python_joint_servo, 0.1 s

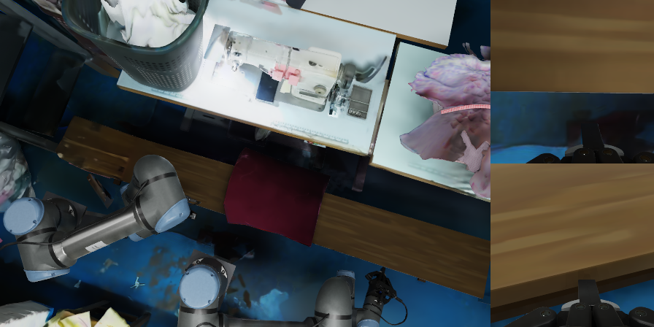R joints -163 -189 -62 15 136 -46, 271 -983 405, 80 -18 -57, -21 -98 0, 0. L joints -136 -172 -124 41 96 -53, 205 -82 412, 25 -11 -96, 9 -99 14, 0. Camera 170 -370 2155, 19 7 -98, 36 -93 0
right.servo_j([-2.841, -3.294, -1.073, 0.267, 2.367, -0.810])
right.gripper.move(0.000)
left.servo_j([-2.381, -2.998, -2.170, 0.711, 1.675, -0.917])
left.gripper.move(0.000)

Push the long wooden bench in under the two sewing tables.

right.servo_j([-2.828, -3.294, -1.066, 0.263, 2.368, -0.807])
